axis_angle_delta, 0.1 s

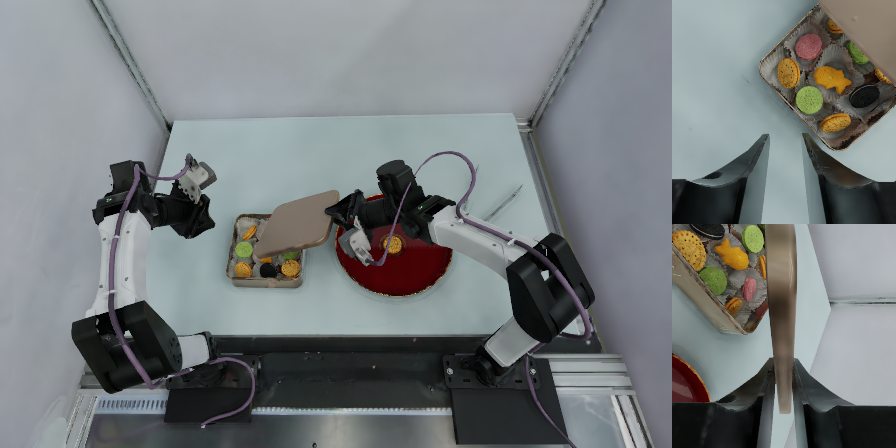R 299 38 200, 1 92 -40, 36 37 85, 12. L 295 317 197, 54 -49 -69, -70 -72 -4, 26. Camera -175 0 967, 51 3 -86, 1 -100 -3

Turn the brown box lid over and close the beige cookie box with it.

right position: 0.3 3.4 -0.1; rotation: -0.03 -0.94 0.33 16.0; gripper: 0.0
left position: -0.8 -0.4 -0.5; rotation: -0.25 0.97 -0.03 2.2
